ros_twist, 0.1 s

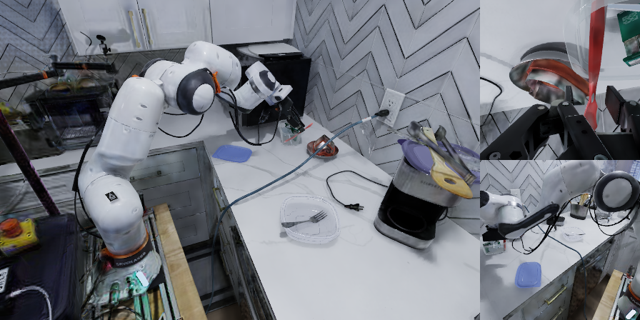R 773 182 96, 51 -44 -74, 64 77 -2, 38. Camera 109 -551 589, 35 74 -57, 90 -44 -2

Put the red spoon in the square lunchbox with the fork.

twist: {linear: {x: 0.015, y: -0.012, z: -0.013}, angular: {x: 0.00, y: 0.00, z: 0.00}}
gripper: {position: 0.039}
